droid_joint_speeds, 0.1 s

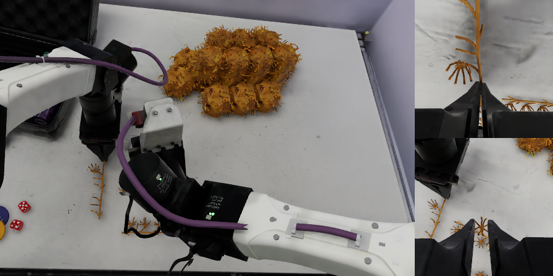R joints 62 90 55 -3 40 27, 271 13 150, 85 25 -46, 27 -96 -1, 17. L joints -28 127 96 -61 0 -29, 334 113 23, -1 1 -100, 1 -100 -1, 3. Camera 3 1 717, 47 -14 -87, -5 -99 13

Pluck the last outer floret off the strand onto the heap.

[-1.06, -0.20, 0.31, -0.28, -0.90, -0.60, 0.99, 0.01, -0.07, 0.18, -0.24, 0.01, 0.08, 1.00]
